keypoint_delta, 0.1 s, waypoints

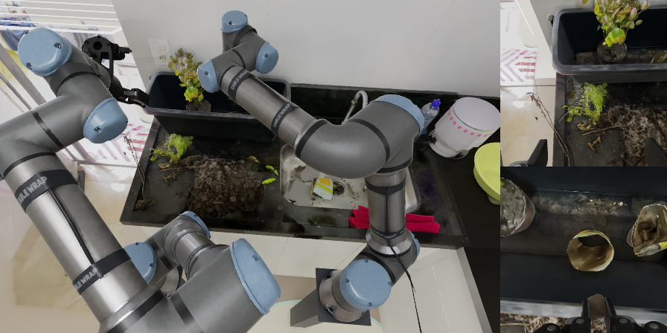R -43 743 764, -2 100 2, 100 2 0, 17. L -323 550 555, 2 86 50, 100 3 -9, 88. Camera 993, 1 84 54, 100 -1 0

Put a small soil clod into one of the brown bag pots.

R500590540510500500490500500
